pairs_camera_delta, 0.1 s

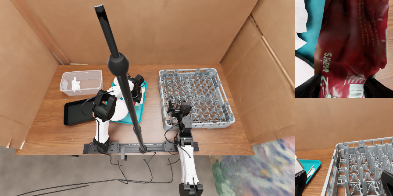R 197 28 911, -10 -86 50, 98 0 19, 92. L -92 25 1049, 2 49 87, 98 17 -12, 51. Camera 1018, 1 -48 -88

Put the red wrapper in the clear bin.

R: position x=+0 y=+0 z=+0 | L: position x=-10 y=-5 z=+0 rotation rx=+0.3 ry=-0.7 rz=-0.1 grip=-40
